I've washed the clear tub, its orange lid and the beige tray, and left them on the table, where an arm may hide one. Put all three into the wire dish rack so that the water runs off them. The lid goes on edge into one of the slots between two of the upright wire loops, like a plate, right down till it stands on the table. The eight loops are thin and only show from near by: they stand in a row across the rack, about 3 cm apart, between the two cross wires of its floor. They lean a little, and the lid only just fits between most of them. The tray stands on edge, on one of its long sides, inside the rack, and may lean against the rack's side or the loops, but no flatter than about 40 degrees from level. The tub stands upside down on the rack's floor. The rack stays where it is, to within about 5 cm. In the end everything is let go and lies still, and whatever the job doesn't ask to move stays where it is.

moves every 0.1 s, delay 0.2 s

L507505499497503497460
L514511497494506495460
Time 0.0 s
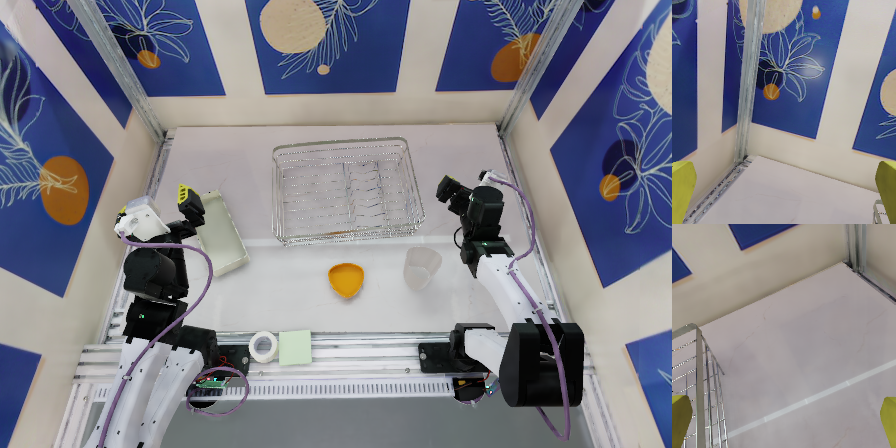C560 R576693391515535592592530474093 L407652357470485594595483527093

L529522494487512489460
L537527489483514484478
L541530485479515480488
L539533483476512478500
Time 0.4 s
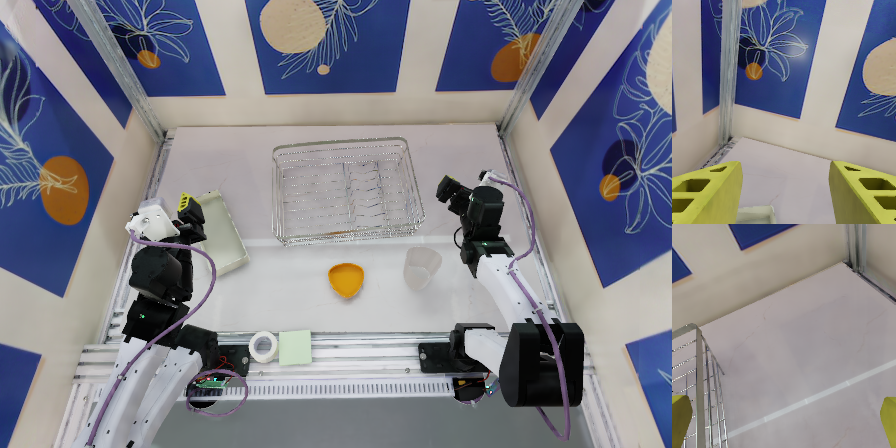C560 R576693391515535592592530474093 L415658358481495598597482518039

L540541484470509478500
L543548485466508478500
L545552484462505480500
L545551483460503480500
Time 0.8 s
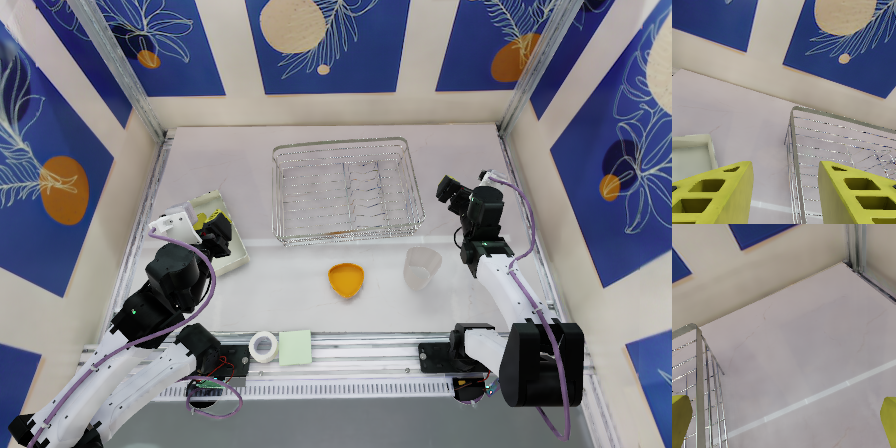C560 R576693391515535592592530474093 L433668354505521598594465503032

L550548481458501481500
L554547480457499481500
L557546478456496484500
L558544477455494487500
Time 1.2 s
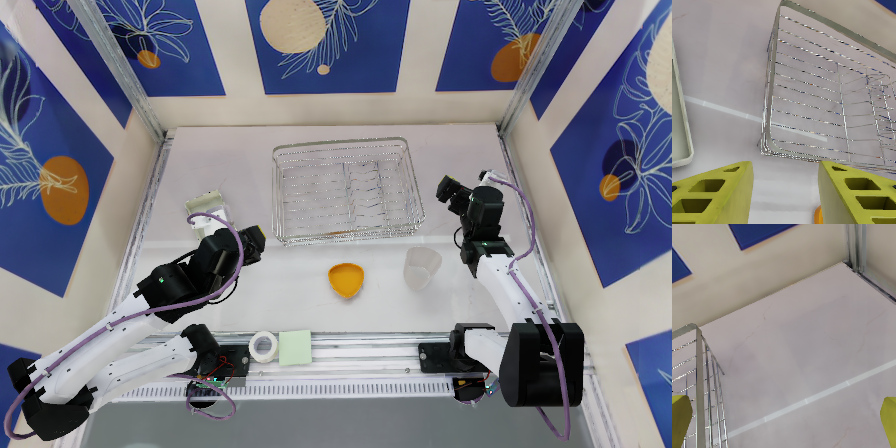C560 R576693391515535592592530474093 L450684351517557580588455514032

L557540476456491492500
L555539476457489496500
L549533475463487500500
L542530476466486505500
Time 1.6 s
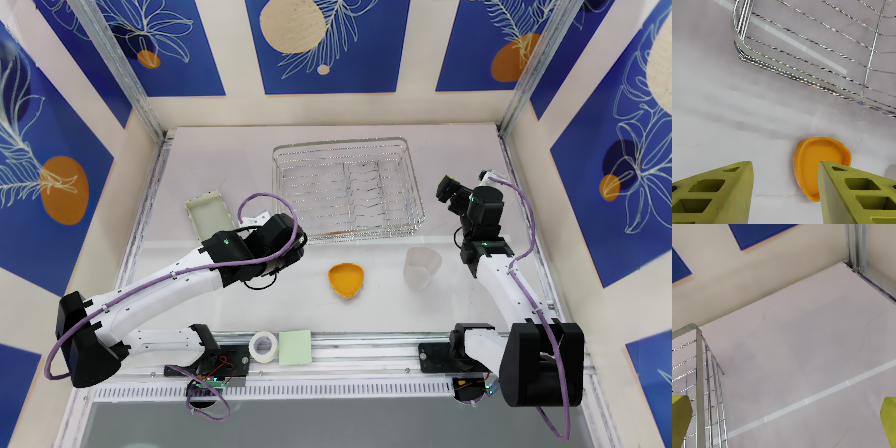C560 R576693391515535592592530474093 L470701347518586547584462537032

L536528476469486509500
L532526477471485512500
L522521478476487511500
L512517479480489511500
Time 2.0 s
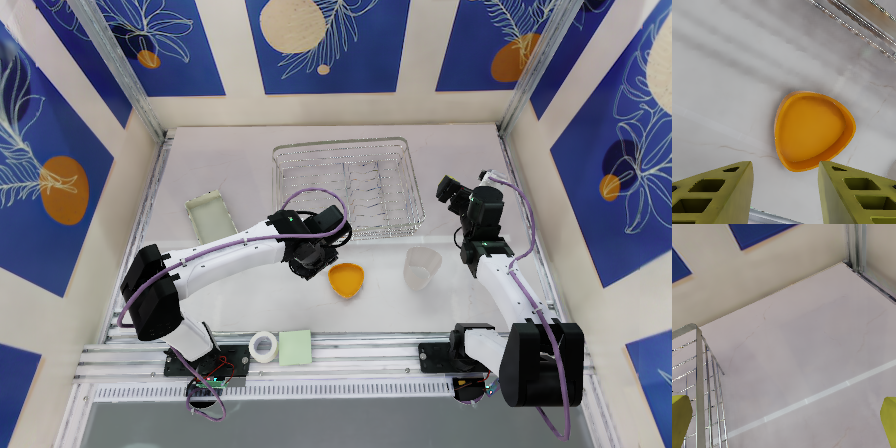C560 R576693391515535592592530474093 L487712344512597520580479556032

L499508481485492509500
L493502485490495507500
L490499486493497506500
L490499488494498506500
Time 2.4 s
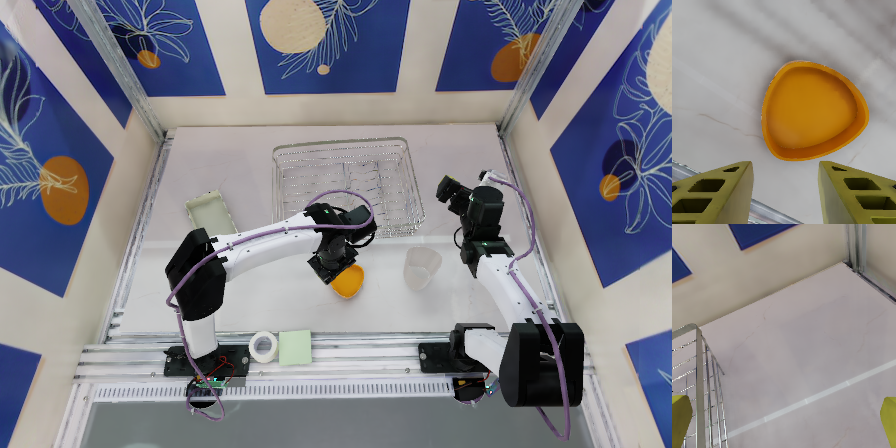C560 R576693391515535592592530474093 L494718342505600505576493565032

L491499490495499506500
L492498490495499505500
L493499491496499505500
L493501493497499504500
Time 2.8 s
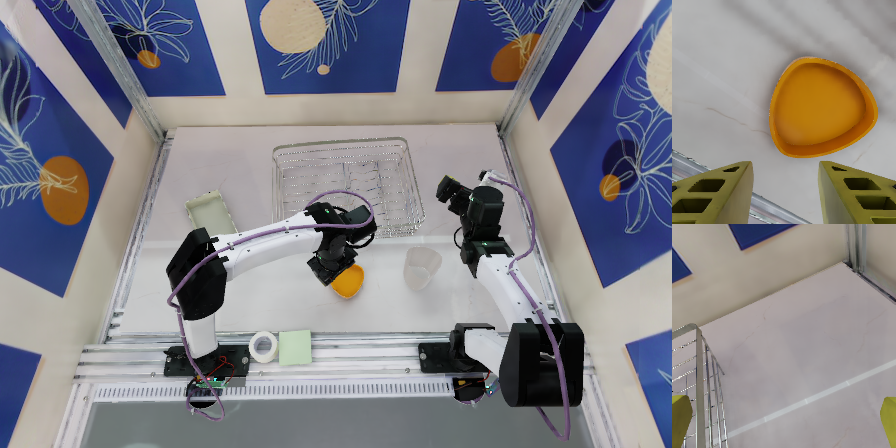C560 R576693391515535592592530474093 L494717341504600503575495566032

L494502495498500503500
L496501498
L498501500
hold
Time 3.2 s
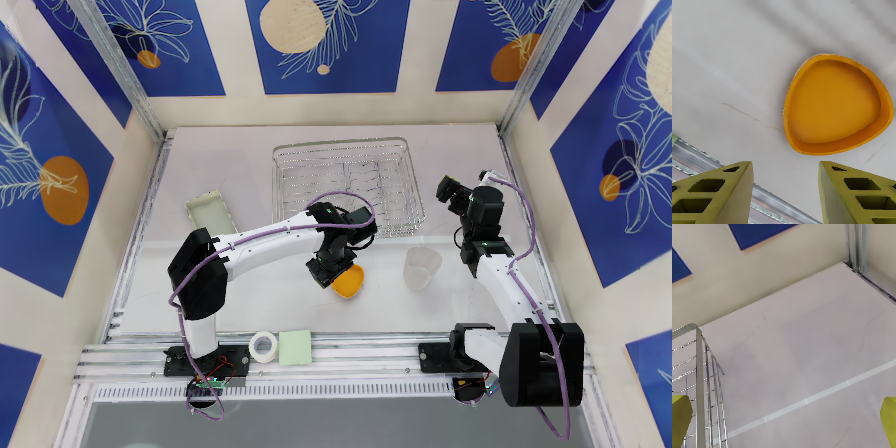C560 R576693391515535592592530474093 L492717339501600500574499567032

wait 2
L500507500500502500500
L500513500500505500500
L500526500500509500500
L500537500500513500500
L503540502501513499500
L507535504502511497500
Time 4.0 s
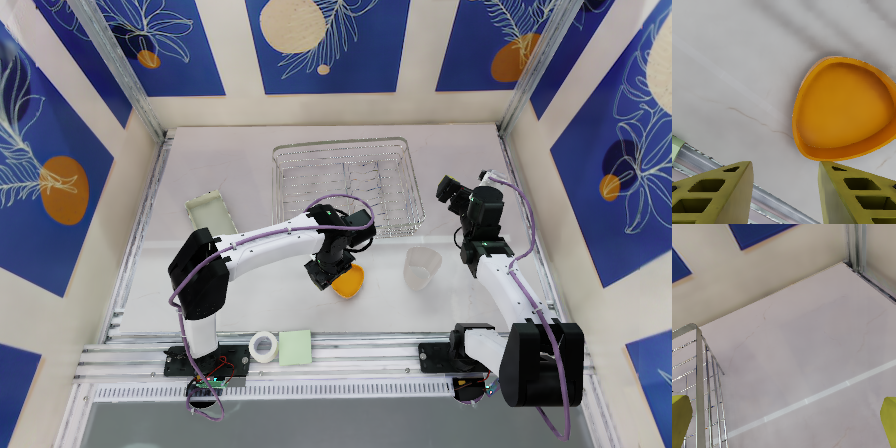C560 R576693391515535592592530474093 L491720338498600499576502565032

L509528506503508495500
L510524506503506495500
L509523505503504496500
L507523504502503496500
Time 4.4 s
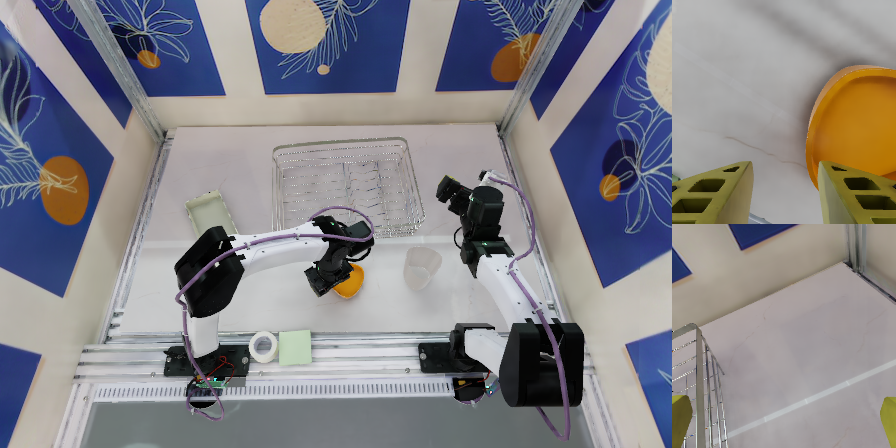C560 R576693391515535592592530474093 L490730337497600498581504558032

L506520503502503497500
L505517503502503497500
L506512504502503496500
L505509503502503497500
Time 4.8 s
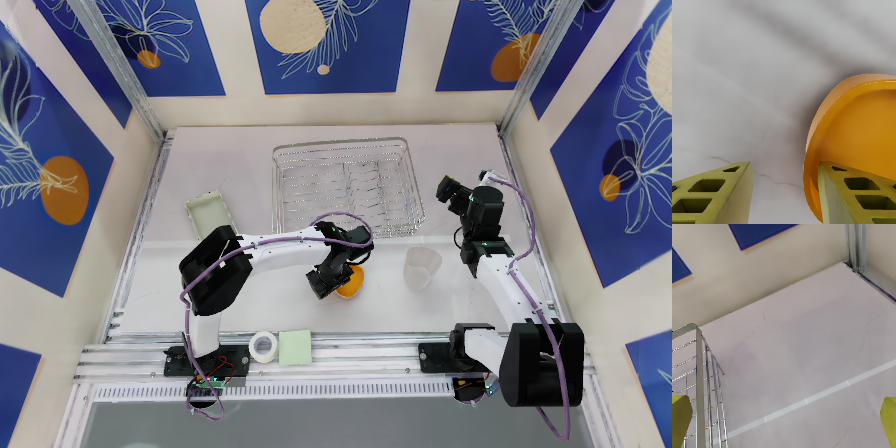C560 R576693391515535592592530474093 L490735338497600498581504558032

L504507502502503497495
L503506502502503498495
L503506502501503498493
L503506502501503498493
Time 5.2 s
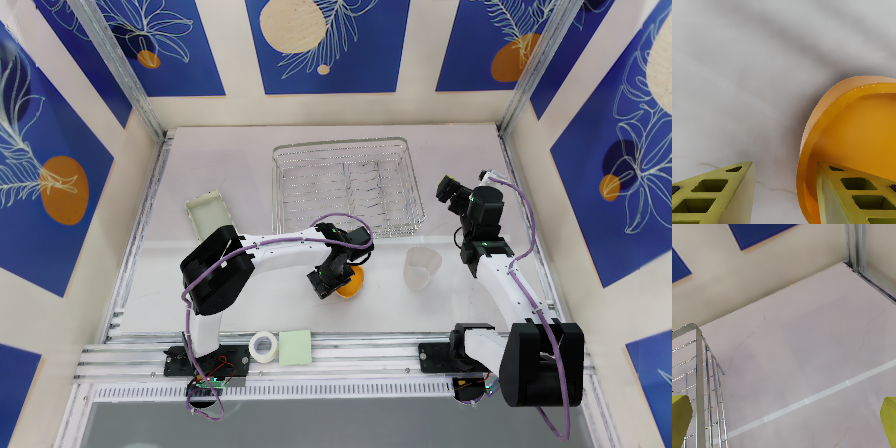C560 R576693391515535592592530474093 L491736338498600499582502558029

L502505501501502498493
L501504501501501499493
L501502501501501499493
L502499501500500499493
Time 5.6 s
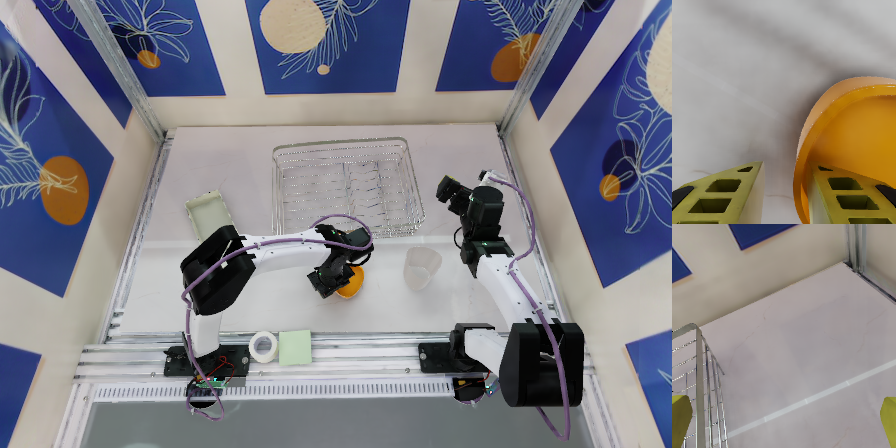C560 R576693391515535592592530474093 L491738338499600499583501556019

L501499500500500500494
L500499500500500500495
L500499500500500500495
L500499500500500500495
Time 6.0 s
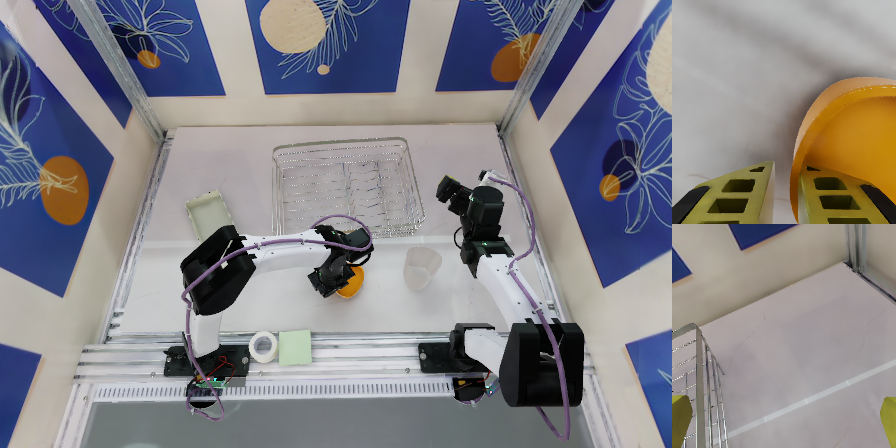C560 R576693391515535592592530474093 L492738339500600500583500556008

hold
hold
hold
hold
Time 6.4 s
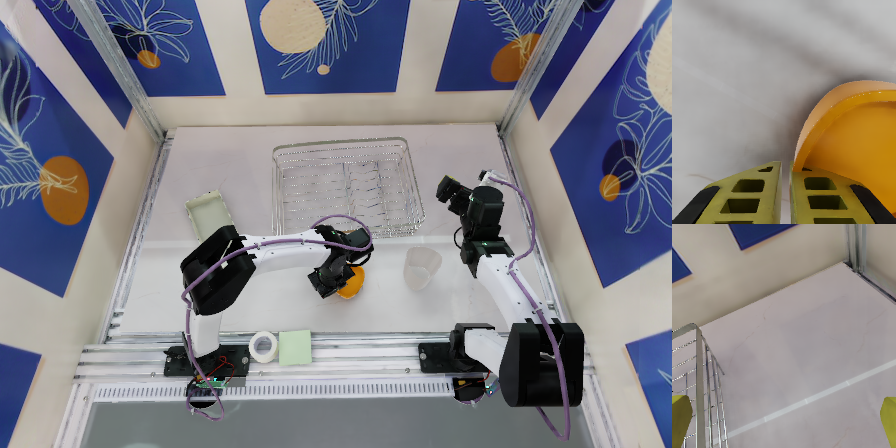C560 R576693391515535592592530474093 L492738339500600500583500555002

L500499500500500500506
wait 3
R490497498497495499462 L500492500
R481494497495490498462 L500485500
R463487494490480496481 L500471501502499499500
R446474492488472495500 L501457502504499498500
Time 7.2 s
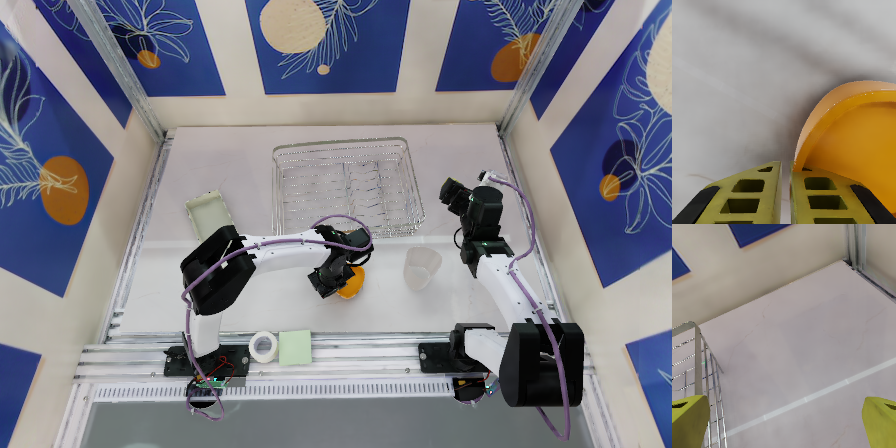C560 R576695390515538591592529473065 L492738338500600500583500555003

R432463490487464495500 L504449506514497493500
R426465485485460494500 L506444510524496488500
R422474479481456494500 L508445514534493484500
R418483476478454494500 L510452519540490482500
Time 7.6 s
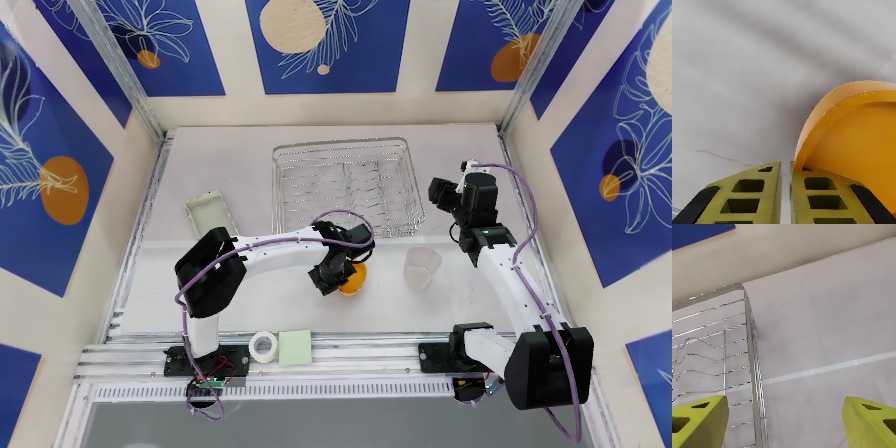C560 R561687390493547588597524494056 L493730339504600504584494555003

R416489473476452495500 L518455524544488479500
R416488470477451497500 L527451528546486476500
R419486467478451500500 L515443538544486474500
R421484464479451502500 L499435547541486474500
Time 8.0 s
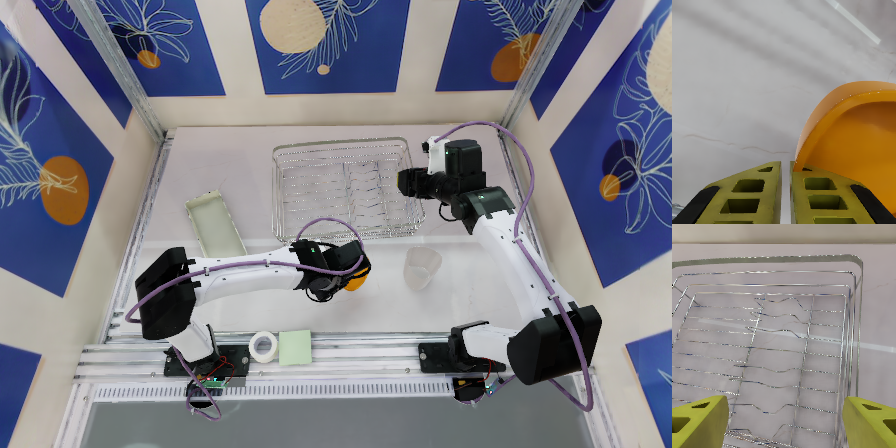C560 R536678388461562568592521533056 L495719338516592536581467548003

R429486462480454504500 L477437552533487477500
R435488461480456506500 L466441554527489481500
R445491461481461507500 L461451550522492486500
R450491462482464508500 L461459543518495490500
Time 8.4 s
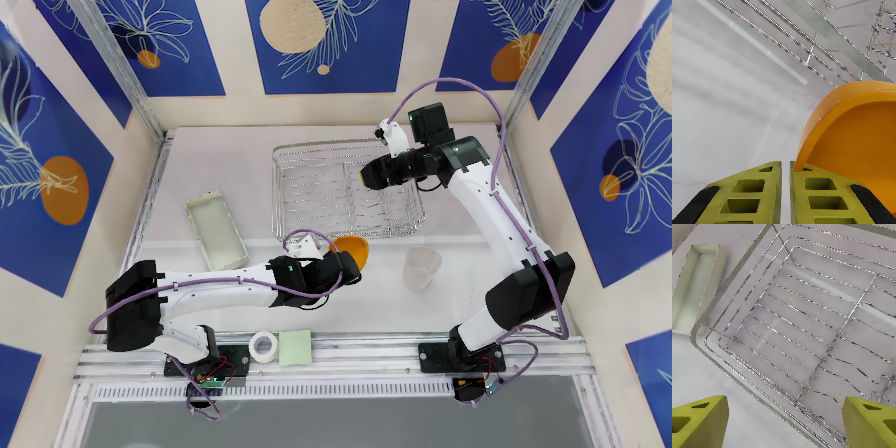C560 R512671384437570533569531565056 L493708346528573563569440539003

R461493464484470508500 L463463538516497492500
R469492467486475507500 L465464535514499492500
R482494472489483505500 L473468528512501492500
R490495477491488504500 L481471522511502492500
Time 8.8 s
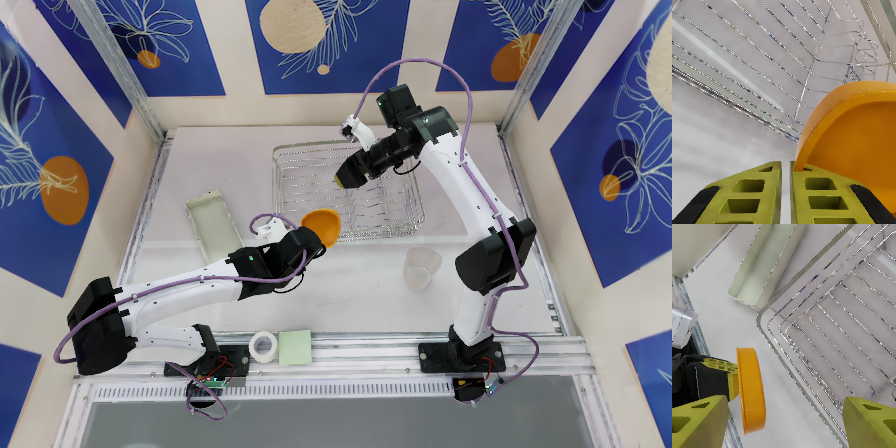C560 R497669379428569503544543579056 L478700358526563574563431536003

R496497481493492503500 L494476514509503493500
R496497485494494503500 L501479509508503493500
R496498488495495502500 L504480507508502493500
R495498490495496502500 L503481507508501493500
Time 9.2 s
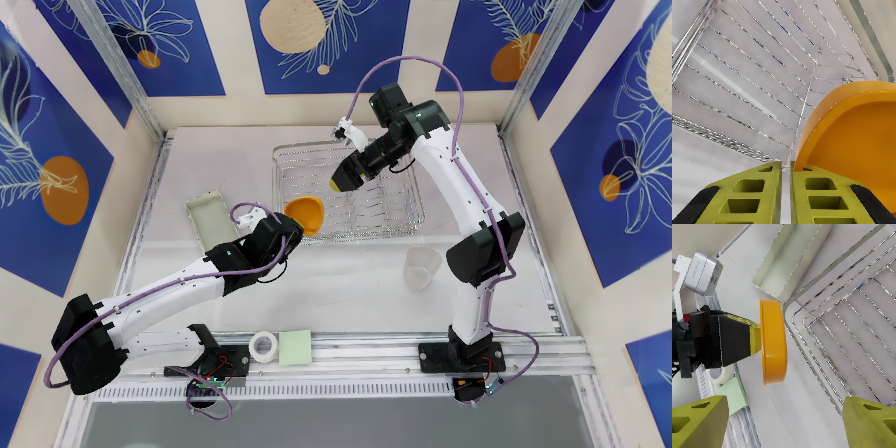C560 R494668375427568494537547580056 L471697364527559576562429534003

R496498492496497502500 L502480507508500493500
R497499494497498501500 L501479507508499493500
R498499496 L502480507507499493500
L502486506505499495500
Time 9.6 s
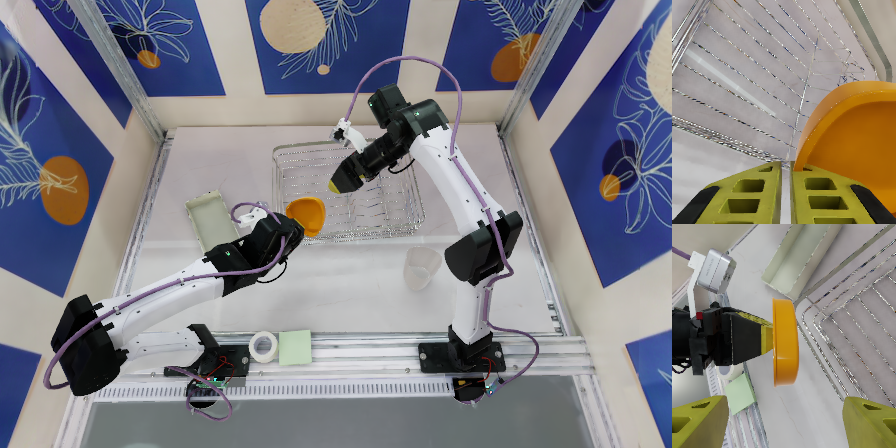C560 R493668373426566489534551579056 L471697364529558576562428531003

L501493504503499497500
L501498502
hold
hold
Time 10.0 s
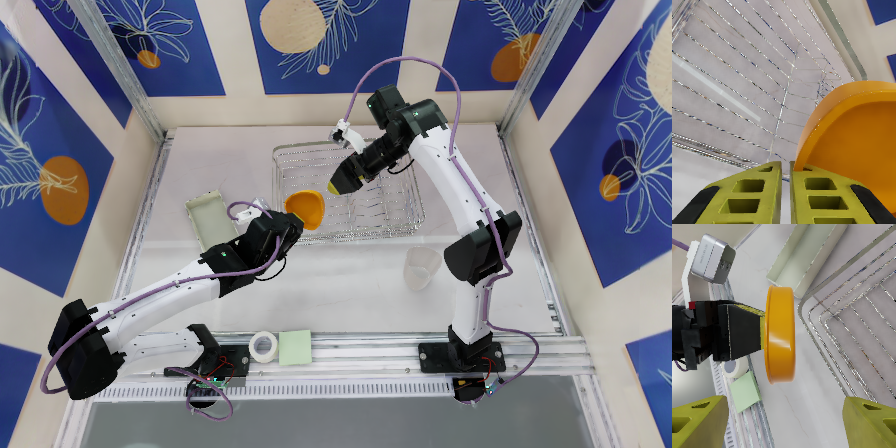C560 R493668373426566487533552579056 L472692365532553579558423528003

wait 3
R497503500501500500500
R494505498502500500500
R488509496504500500500
R483513496505501499500
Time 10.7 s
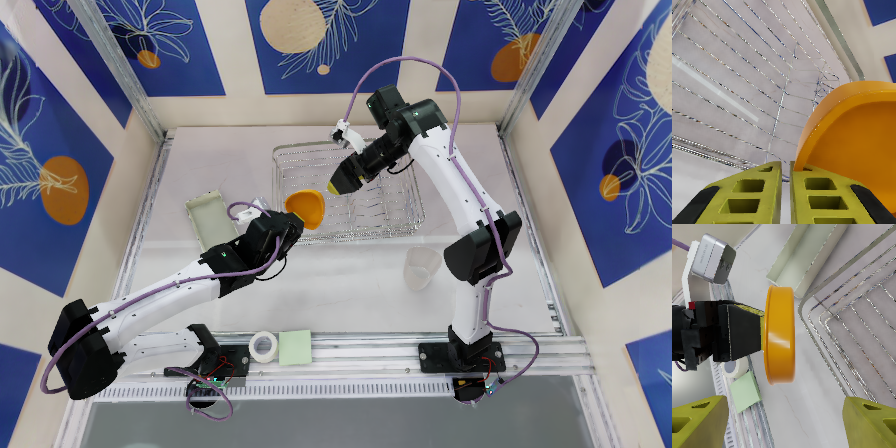C560 R493668372426566487532552579056 L472692365532552579558423527003

R483510497507502500500
R485503500509503501500
R488499503509504502500
R489499505509505502500
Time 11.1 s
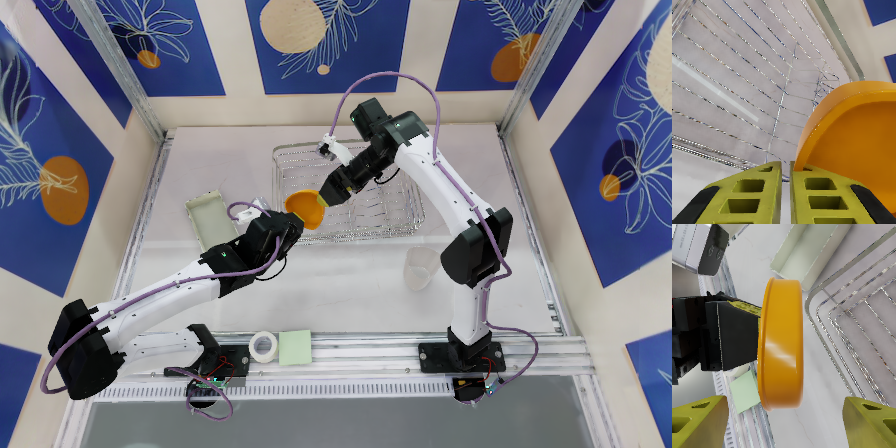C560 R486676369428567482530553579056 L472692365532552579558423527003

R491499505508505501500
R493498505507505501500
R497493506507504501500
R501492506507504501500
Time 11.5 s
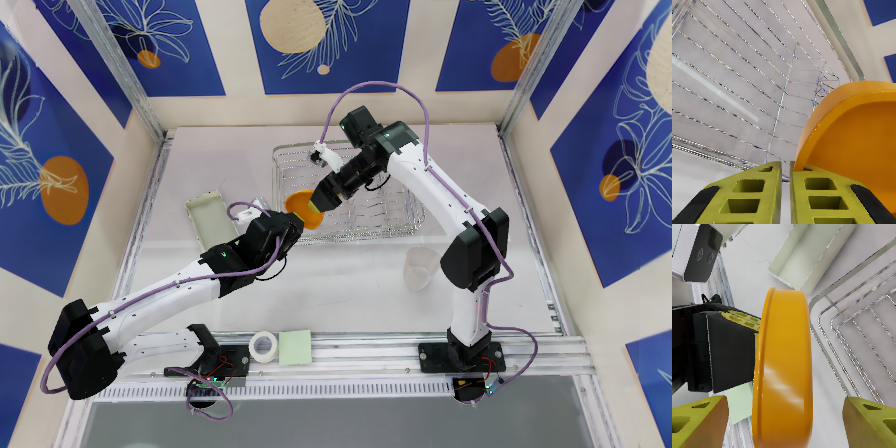C560 R482679368428567484530552580056 L472692365532552579558423527003

R503492505506504501500
R503492505506504501500
R504492504506504501495
R504493504505504500495
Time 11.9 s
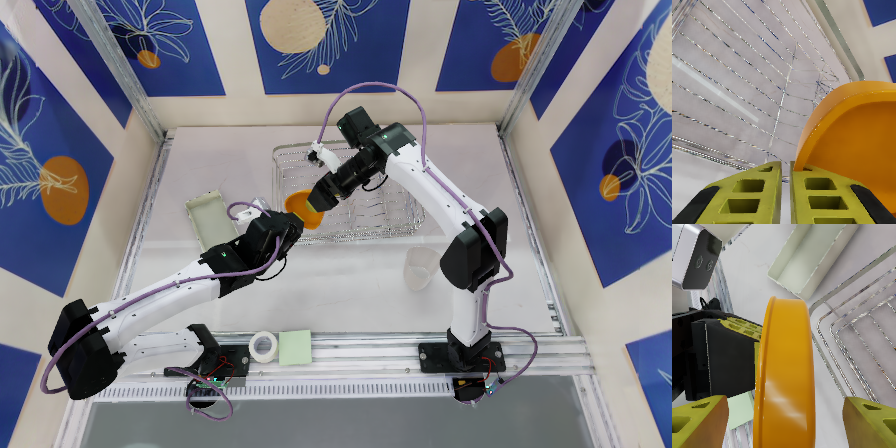C560 R481679369427567485530551580056 L472692365532552579558423527003

R504492503505503500493
R502493503504502501493
R501496502502501501493
R501500501501501500493
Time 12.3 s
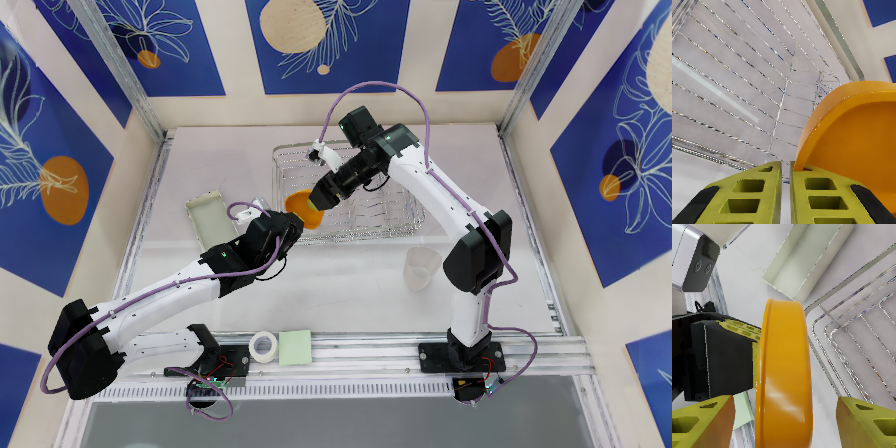C560 R481677369427567489532548581048 L472692365532552579558423527003

R500502501500500499493
R501502500499500499493
R500501500499500500493
R500501499499500500493
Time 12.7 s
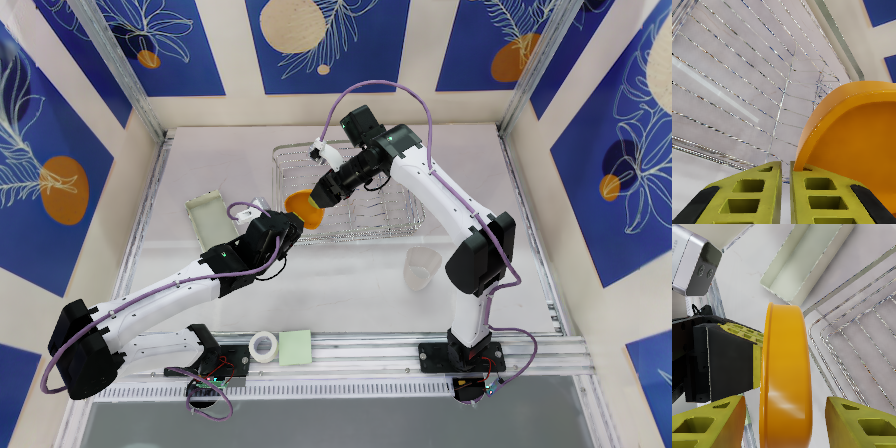C560 R482677370426567491533547582037 L472692365532552579558423527003

R500501499499500500493
R500501499499500500493
R500501499499500500493
R500501499500500500493
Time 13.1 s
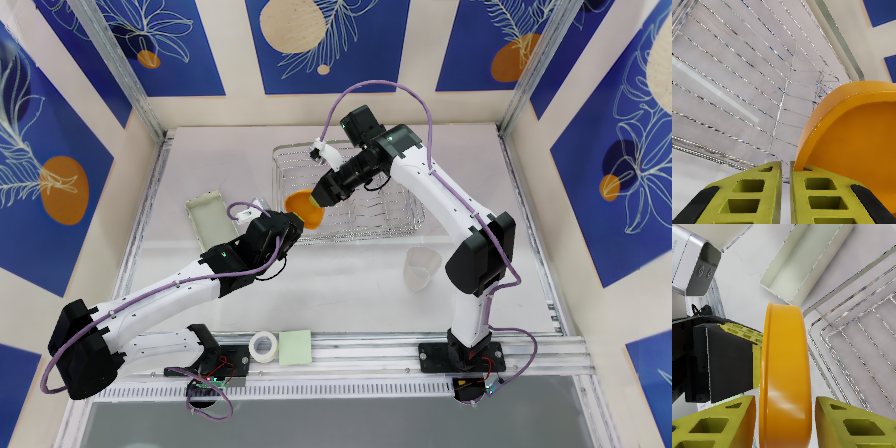C560 R482677370426567491533547582027 L472692365532552579558423527003

R500501499499500500493
R500500498499499500493
R500500498499499500495
R500500498499499500495
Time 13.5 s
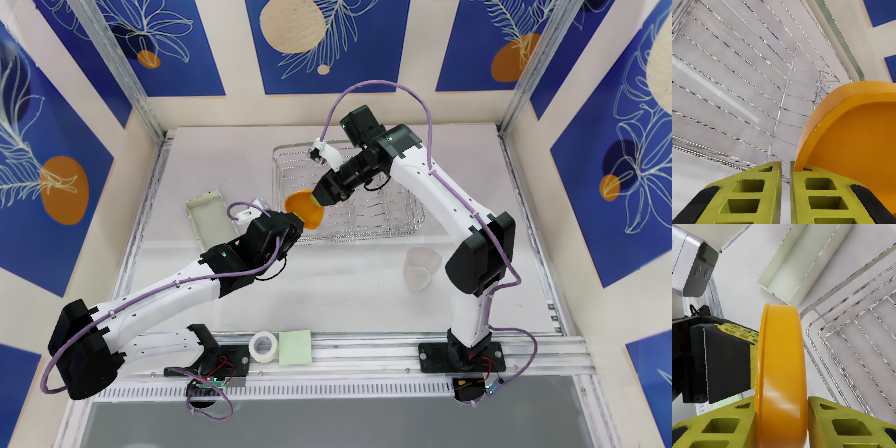C560 R482677370427567492533546582020 L472692365532552579558423527003

R500500498499499500506
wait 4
L500500500500500501520
L500500500500500500520
L500500500500500500512
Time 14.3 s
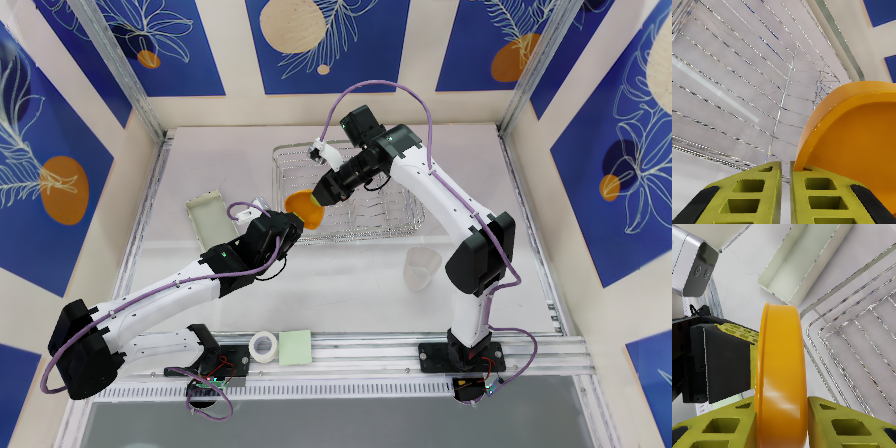C560 R482677370427567492533547582020 L472692365532552579558423527006

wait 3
L498496495
L497493491
L492487482
L488482474500500501500
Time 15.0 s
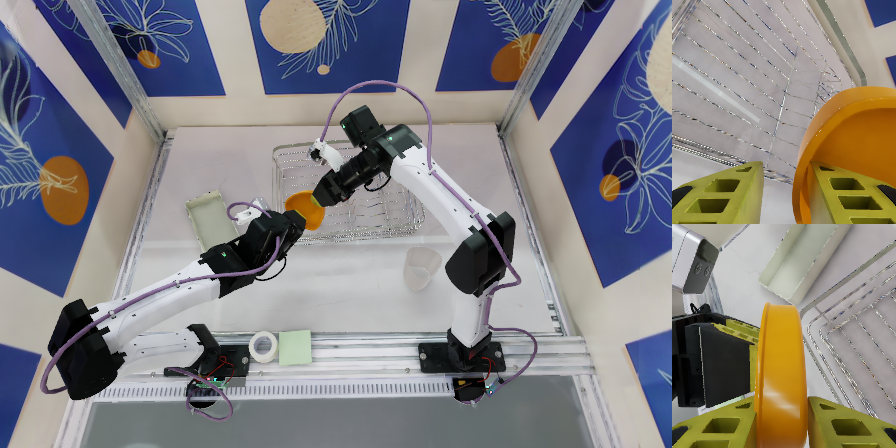C560 R482677370427568491534547582020 L471692365531552579558423528021

R505502508506499498500 L474492483494501506511
R511504514511498496500 L462504497487501512511
R526506527520495491500 L450520515479502519505
R539510538528494485500 L448529521474507522500
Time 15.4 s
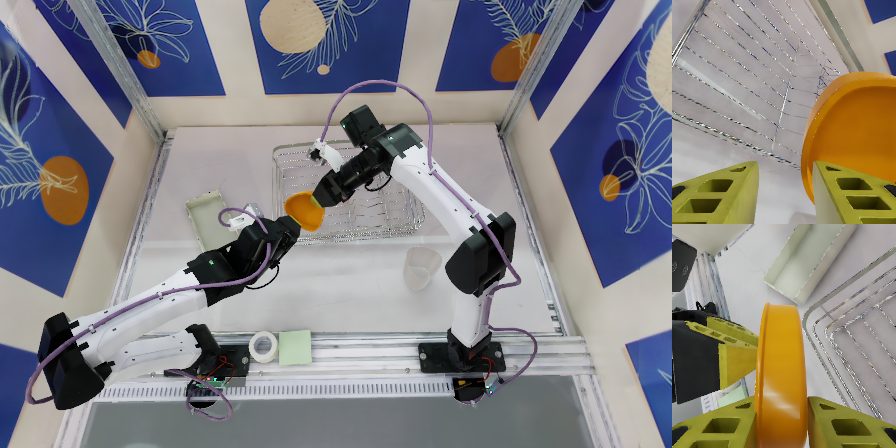C560 R482676369426567490531547583020 L467690360530555578559425530029

R553514551534491479500 L450538522470512524500
R562519556536489473500 L453541519468516524500
R562524554535485468500 L456537519469518523500
R563528550533483465500 L456533520470518521500
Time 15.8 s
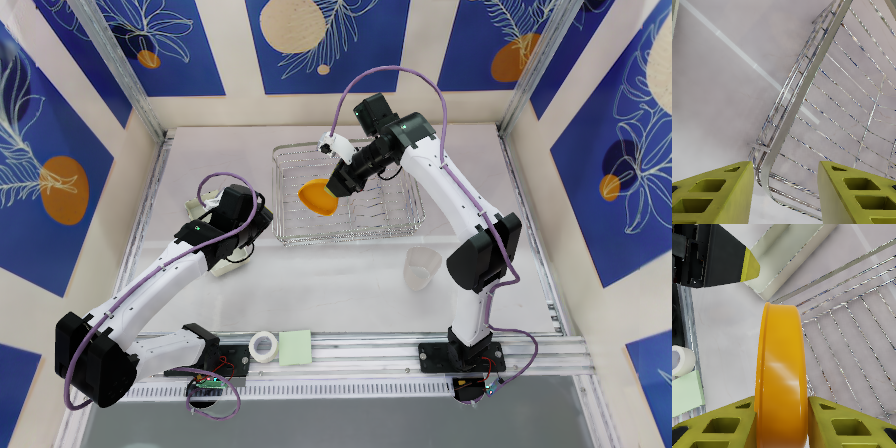C560 R491674378432573502526522594020 L445700371509578562570450551032

R557531543530481462500 L459528518473516519500
R554533540527480461500 L462525515475514517500
R542534534521484467500 L471518509480512513500
R534534529515489474500 L475512505484510511500
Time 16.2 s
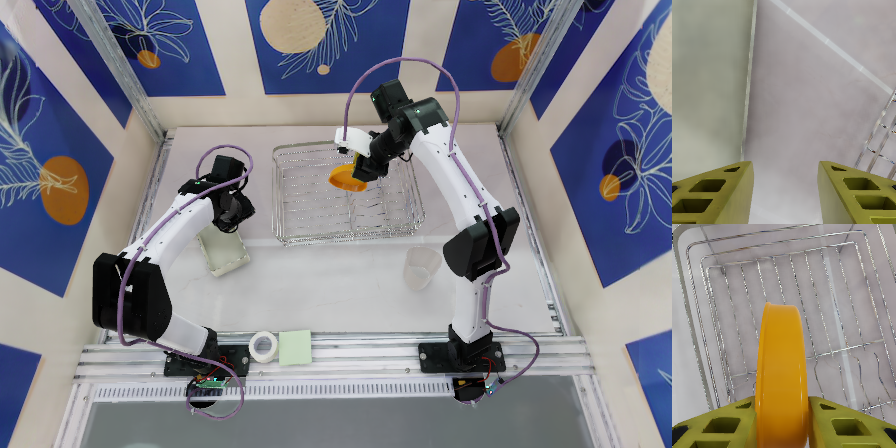C560 R506678392451585518510485598020 L430713380494593536582484555032

R525536525510495482500 L484503500490507508500
R518539524506499487500 L491499497493505505500
R513533523506502491500 L495497496495504503500
R510525523506503494500 L496497497496503502500
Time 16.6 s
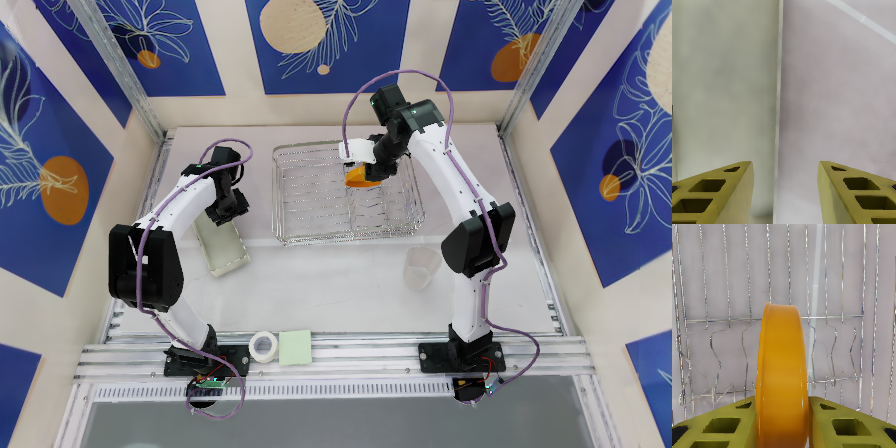C560 R512687396466591522492474596020 L423718383488596525586498551032

R510519520506503495500 L497497498497503501500
R510514517505504495500 L497497498497502501500
R511512515504504495500 L497498499
R511511513504504495500 L498499498
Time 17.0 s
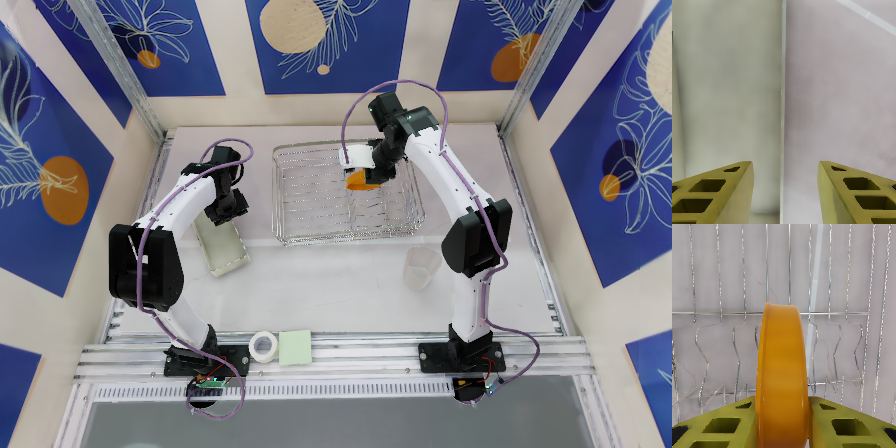C560 R513692398467592523489472595020 L423717383487596523587500549032

R511511513503504495500 L499501498
R511511512503504495500
R510509510503504495500
R507508507502503496500
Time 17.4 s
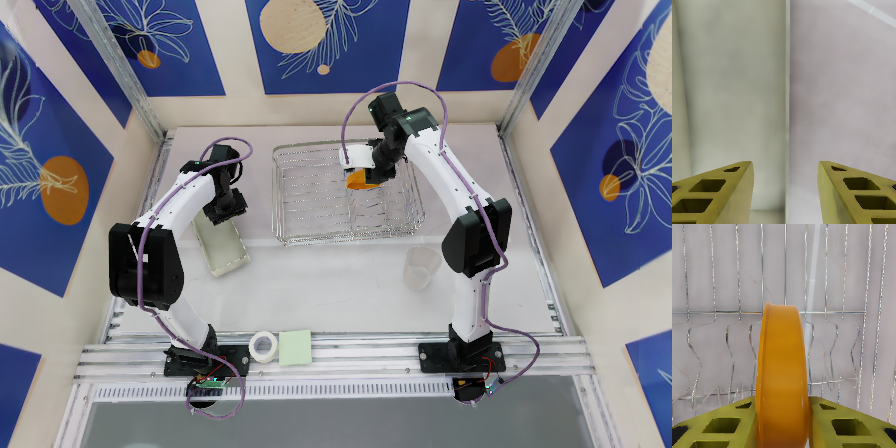C560 R513692400468591525490471595020 L422717382486597522588502548032

R504504504
R501501503
hold
hold
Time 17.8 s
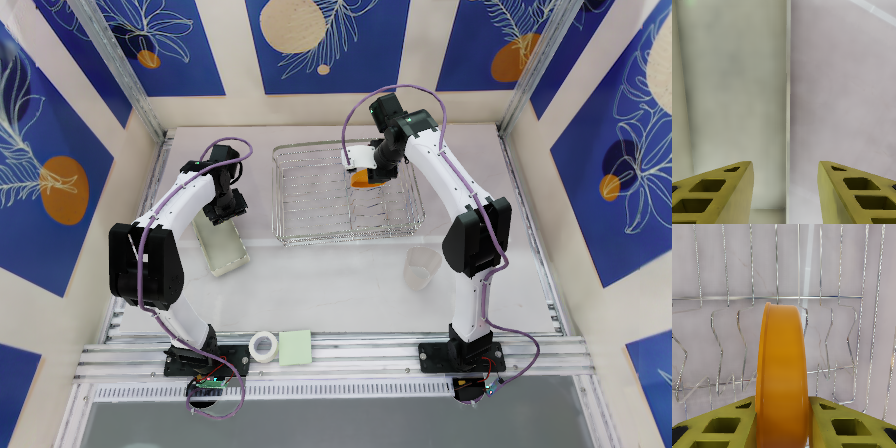C560 R515694402472592528491469595020 L422717382486597521588502548032

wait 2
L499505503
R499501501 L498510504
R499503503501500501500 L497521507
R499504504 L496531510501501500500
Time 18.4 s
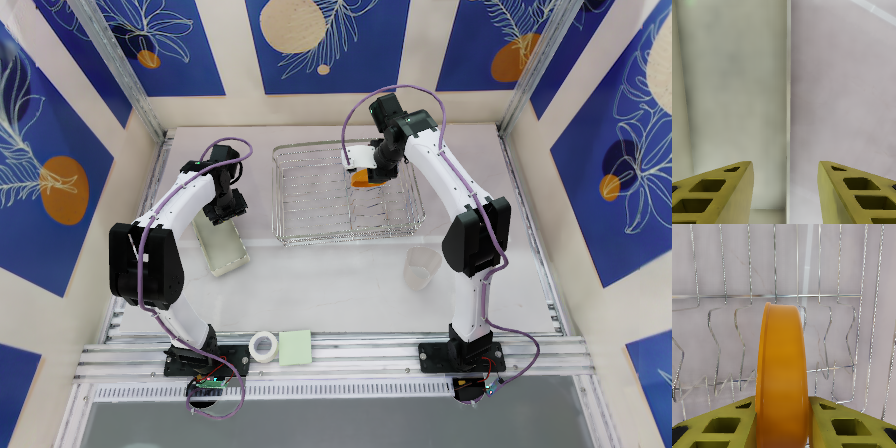C560 R515695402472592528491469595020 L422717382486597521588502548032

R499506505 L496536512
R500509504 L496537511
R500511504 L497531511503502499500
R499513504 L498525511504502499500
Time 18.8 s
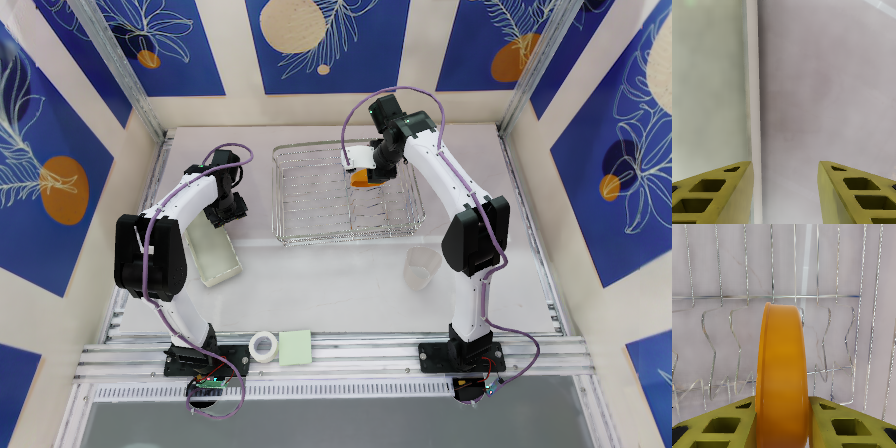C560 R515696403472592529491468594020 L420725384486597518587504549032

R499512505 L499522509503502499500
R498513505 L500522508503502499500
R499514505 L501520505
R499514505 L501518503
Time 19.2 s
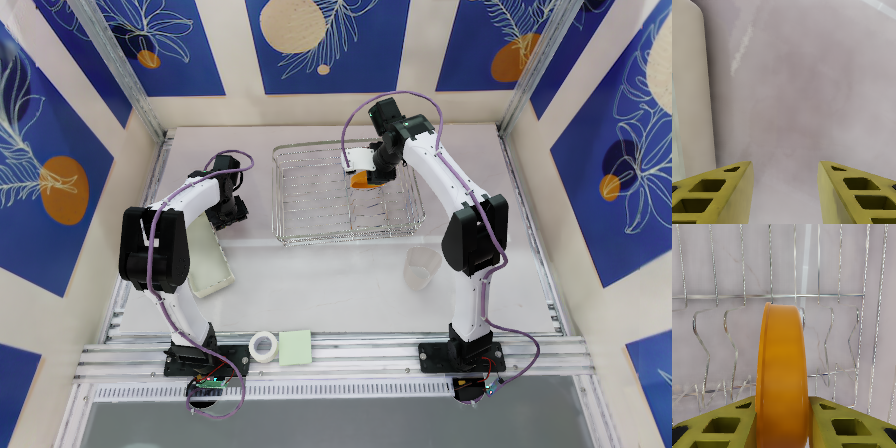C560 R515699404472592529492468594020 L419732387485597520588504548032

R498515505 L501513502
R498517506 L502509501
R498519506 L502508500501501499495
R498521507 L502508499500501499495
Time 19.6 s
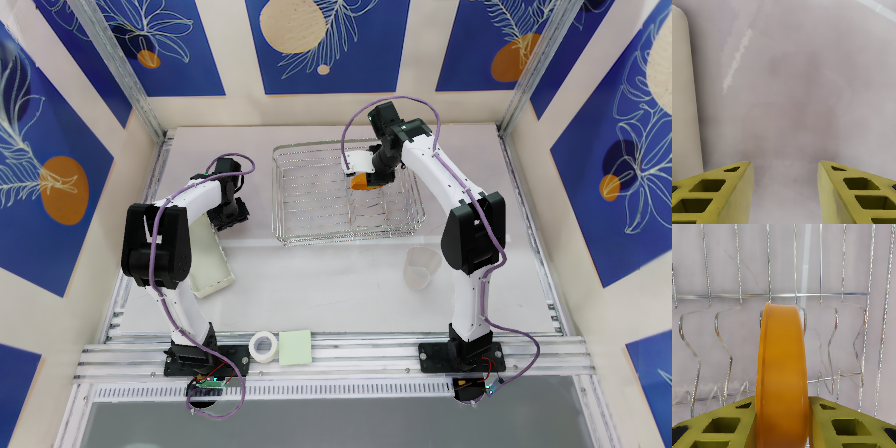C560 R515703406473592529492468594020 L419735388485597521588503548032

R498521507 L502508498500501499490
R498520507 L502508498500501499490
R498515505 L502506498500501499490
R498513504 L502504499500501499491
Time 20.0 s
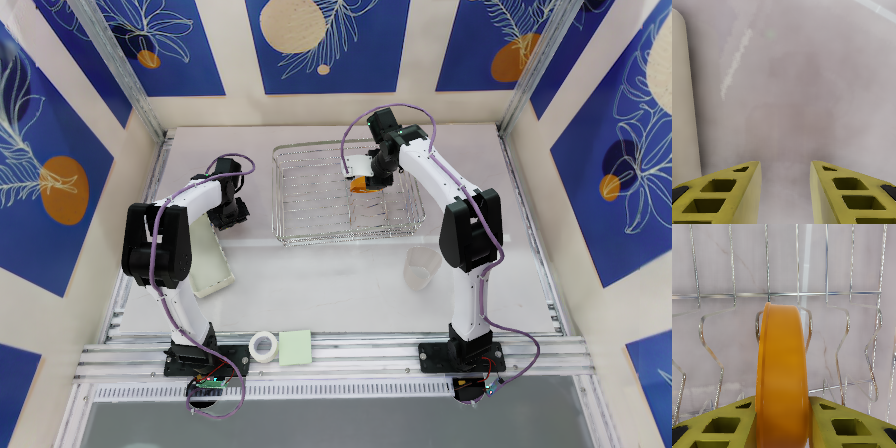C560 R515710408473592529492468595020 L419735388485597521588503548022

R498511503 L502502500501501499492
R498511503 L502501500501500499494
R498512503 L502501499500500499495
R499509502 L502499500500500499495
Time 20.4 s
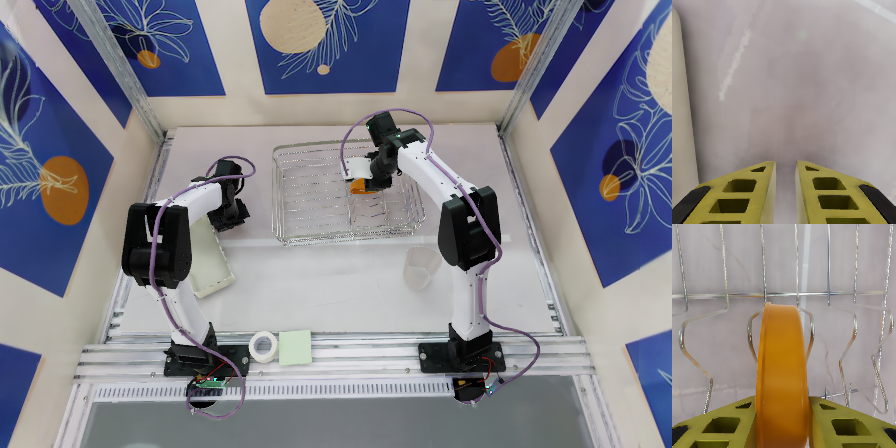C560 R515713409473592529493468594020 L419737388485597521588503547007

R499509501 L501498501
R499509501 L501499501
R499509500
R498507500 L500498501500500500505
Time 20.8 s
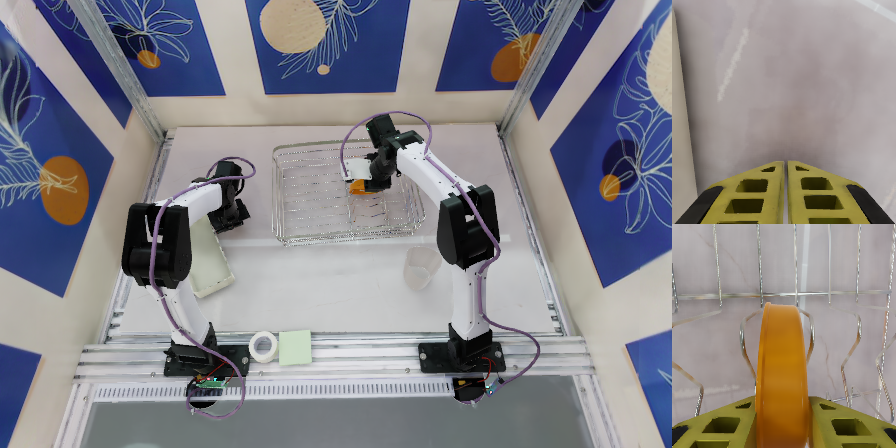C560 R515715410473592530493467594020 L419737387486597521588502547000

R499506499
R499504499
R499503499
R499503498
